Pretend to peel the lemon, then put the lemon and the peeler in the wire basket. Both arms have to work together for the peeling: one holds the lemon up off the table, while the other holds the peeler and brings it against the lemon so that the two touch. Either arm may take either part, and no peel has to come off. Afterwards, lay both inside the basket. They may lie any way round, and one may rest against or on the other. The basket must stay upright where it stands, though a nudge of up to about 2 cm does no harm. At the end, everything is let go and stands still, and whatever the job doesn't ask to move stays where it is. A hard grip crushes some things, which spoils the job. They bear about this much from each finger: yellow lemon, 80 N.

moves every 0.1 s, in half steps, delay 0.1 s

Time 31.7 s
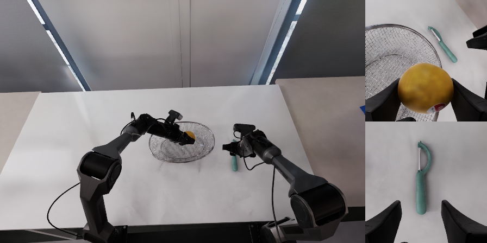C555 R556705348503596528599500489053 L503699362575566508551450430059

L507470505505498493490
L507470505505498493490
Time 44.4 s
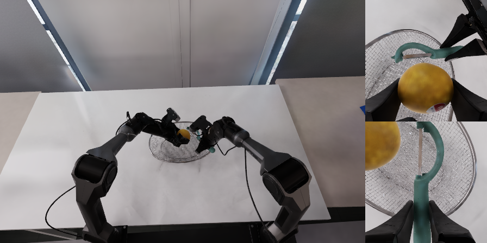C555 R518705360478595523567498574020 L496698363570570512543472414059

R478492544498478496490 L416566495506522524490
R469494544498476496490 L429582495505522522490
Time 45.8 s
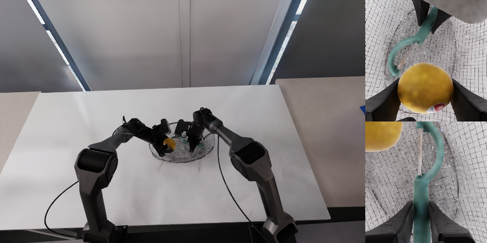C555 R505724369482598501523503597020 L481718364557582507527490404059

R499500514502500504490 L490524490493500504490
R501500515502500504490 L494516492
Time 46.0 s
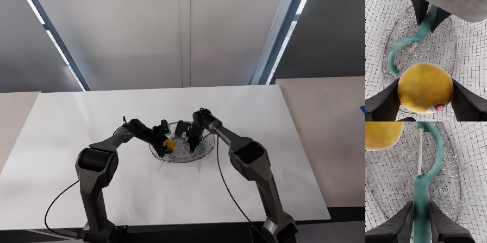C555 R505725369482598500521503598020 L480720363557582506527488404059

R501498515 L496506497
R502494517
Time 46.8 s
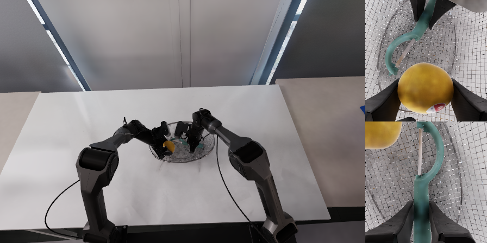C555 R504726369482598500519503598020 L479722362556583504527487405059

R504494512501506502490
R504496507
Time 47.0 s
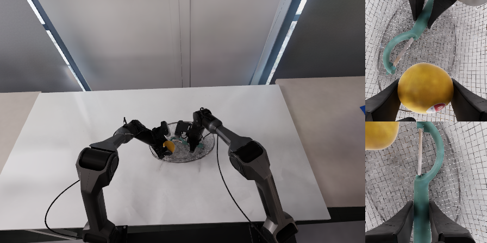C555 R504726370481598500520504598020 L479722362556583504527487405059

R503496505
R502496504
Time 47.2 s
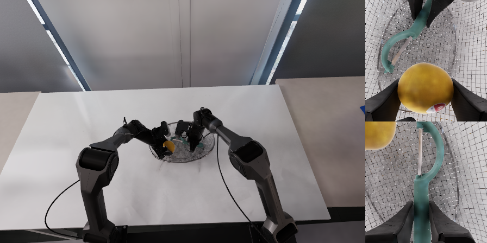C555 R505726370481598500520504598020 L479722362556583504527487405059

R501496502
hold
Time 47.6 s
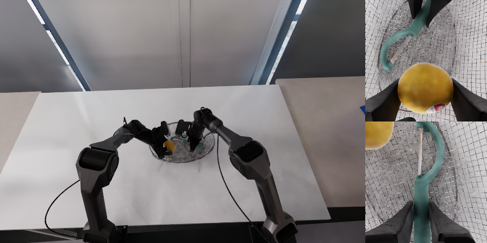C555 R505726371481598501521504598020 L479722362556583505527487405059

R498498501500500500518 L500500500500500500521
R498498501500500500514 L500500500500500500517
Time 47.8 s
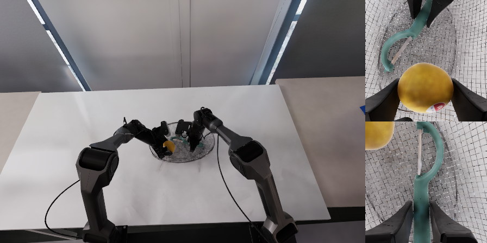C555 R505726371481598501521503598029 L479721363556583505527487405070

hold
hold
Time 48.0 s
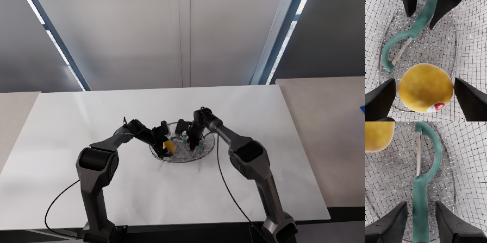C555 R505725371480598501521503598037 L480721363556583505527487405079

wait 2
R502482499503502501500 L496486500
R503462501505504504500 L493472499500496500500
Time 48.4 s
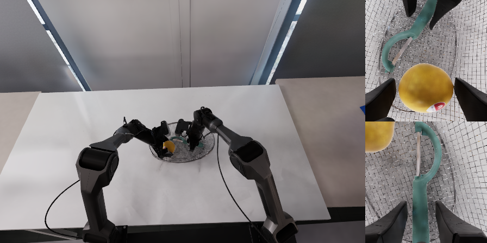C555 R505725371480598501522503598037 L479721363556583505527487405079

R510432497508508507500 L486446499502492499500
R517406493510514510500 L481424499504490500500
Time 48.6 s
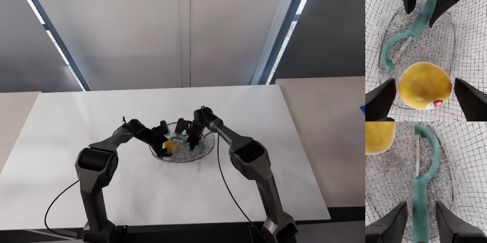C555 R504722372479598503523502597037 L479720362556583505528486405079

R532388479511522512500 L474408489505484502500
R543380466510528515500 L466400479504480503500
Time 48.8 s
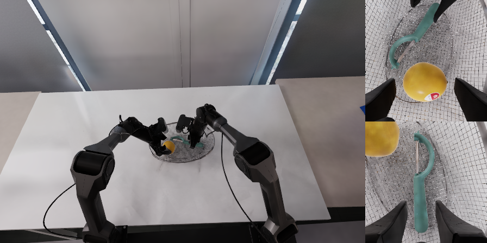C555 R506714371477597507526499596037 L477713363556582508532488406079

R552394449508532516500 L460402463505472504500
R555410446508534516500 L456408451503468505500
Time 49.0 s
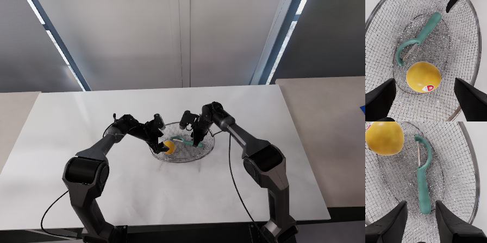C555 R510704368474596512534498594037 L475704362555583513537490408079

R545442453505528513500 L463434452502470504500
R533466464503522510500 L470456461503476501500
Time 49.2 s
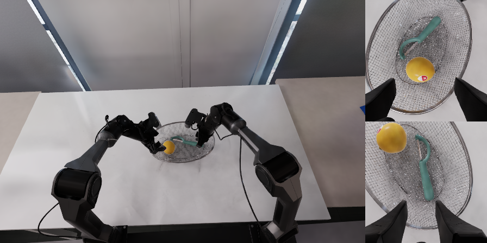C555 R514696363472595516542497590037 L471696358553583519545491411079

R523482474502516508500 L479474468503482501500
R517488482503512505500 L483482477503486501500
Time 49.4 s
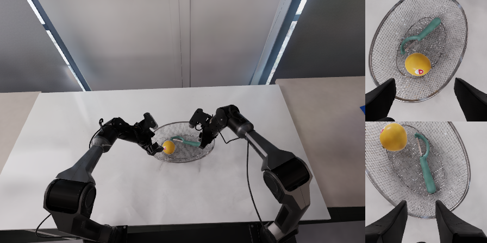C555 R517693361471594518547498588037 L469692354551583522551491414079

R511492487503508505500 L487488484503490501500
R506494494502506504500 L487490489503490501500
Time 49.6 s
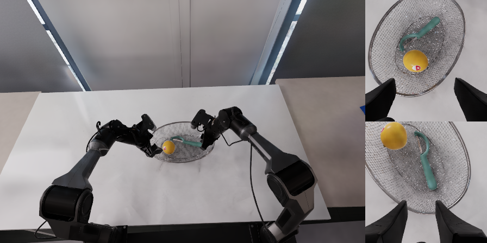C555 R518693359471594519550498587037 L468691352551583523553491416079

R504496498 L488492490504490500500
L488492490505490502500
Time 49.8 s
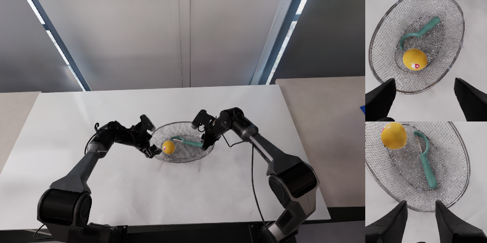C555 R519692359470593520551498586037 L468690351550583524555491417079

L488490490505490502500
L488490490505490502500
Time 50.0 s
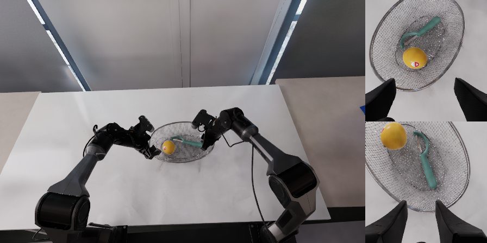C555 R519692359470593520551498586037 L467690350550583526557491418079

L491494496504492500500
L493498499503494501500
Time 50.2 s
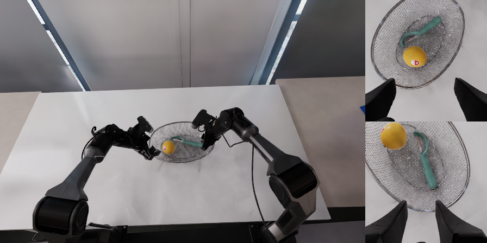C555 R519692358470593520552498586037 L466689349549583527559492419079

L495500503
L496498502
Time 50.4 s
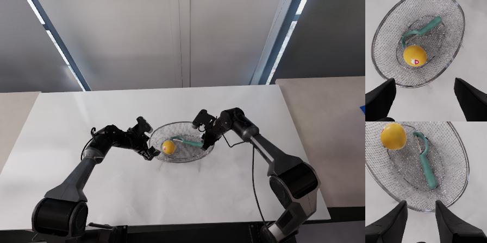C555 R519692359470593520552498586037 L466689348549583528559491420079

hold
L497498504
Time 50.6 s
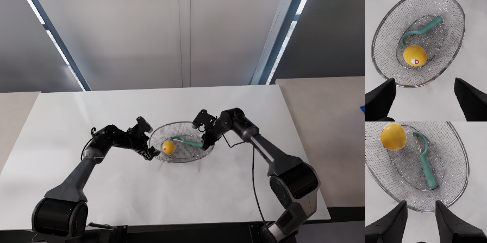C555 R519692359470593521552498585037 L466689348549583528560491420079

hold
hold
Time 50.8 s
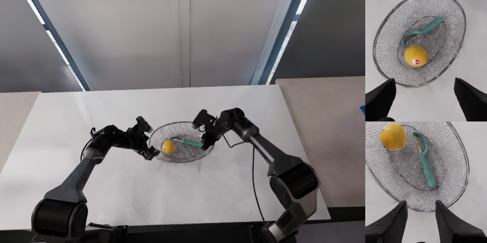C555 R519692359470593521552498585037 L466688349549583529560492421079

hold
hold
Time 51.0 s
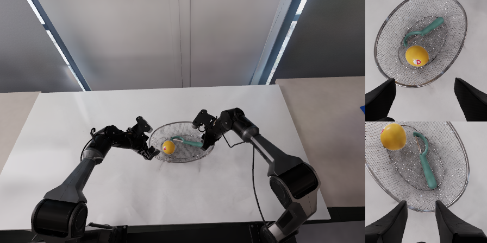C555 R519692359470593521552498585037 L465688349548583529561493421079

hold
hold
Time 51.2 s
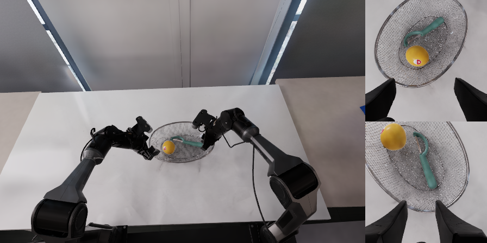C555 R519692359470593521552498585037 L465688349548583529561493421079

hold
hold
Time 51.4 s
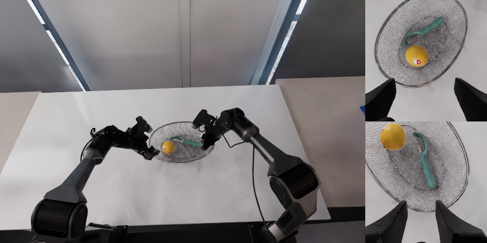C555 R519692359470593521552498585037 L465688349548583529561493421079

hold
hold
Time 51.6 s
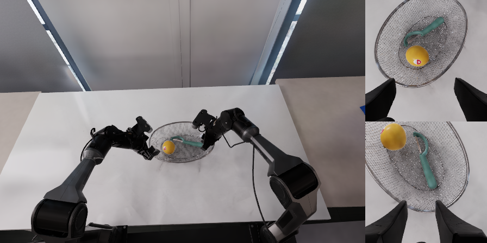C555 R519692359470593521552498585037 L465688349548583529561493421079

hold
hold
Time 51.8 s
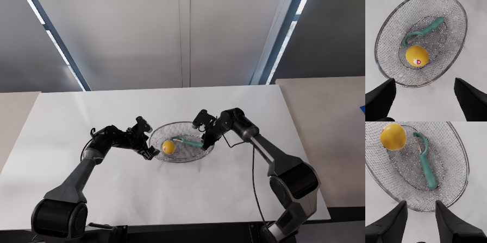C555 R519692359470593521552498585037 L465688349548583529561493421079

hold
hold
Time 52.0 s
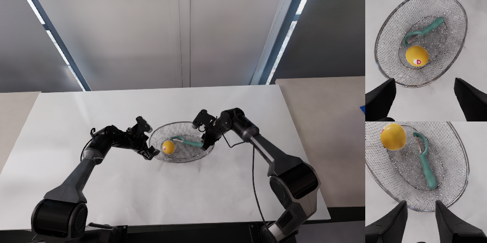C555 R519692359470593521552498585037 L465688349548583529561493421079

hold
hold
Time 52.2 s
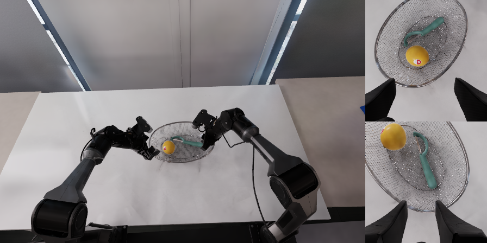C555 R519692359470593521552498585037 L465688349548583529561493421079

done
